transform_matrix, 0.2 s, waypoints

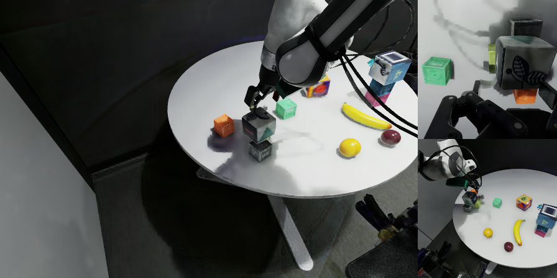R 655 154 155, 19 2 -98, -11 99 0, 88. Camera 152 533 657, 65 -24 -72, -42 -90 -9
matrix: -0.975 -0.109 0.195 0.655 -0.107 0.994 0.019 0.154 -0.196 -0.002 -0.981 0.155; gripper: 0.088

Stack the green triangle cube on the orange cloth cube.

matrix: -0.970 -0.117 0.211 0.642 -0.114 0.993 0.028 0.170 -0.213 0.004 -0.977 0.160
